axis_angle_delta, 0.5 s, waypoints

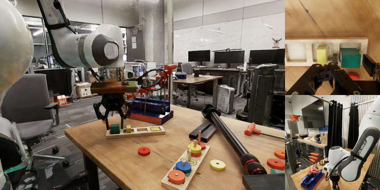R 375 220 32, 0 0 -100, -83 55 0, 43. Camera 65 -308 277, 63 75 -21, 76 -65 -2

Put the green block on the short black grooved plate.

position: -0.3 -0.2 0.4; rotation: 0.86 0.39 -0.33 0.3; gripper: 0.0
